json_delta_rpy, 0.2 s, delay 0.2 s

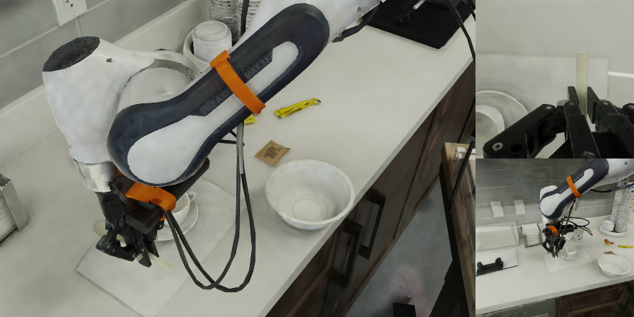R 621 212 79, -16 6 -99, 38 93 0, 10. Camera 407 663 754, 12 -70 -70, -99 -16 0

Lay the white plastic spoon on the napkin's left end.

{"arm": {"position": {"x": -0.1, "y": -1.0, "z": -9.5}, "rotation": {"roll": -0.2, "pitch": -0.2, "yaw": 0.1}, "grip": 0.00}}
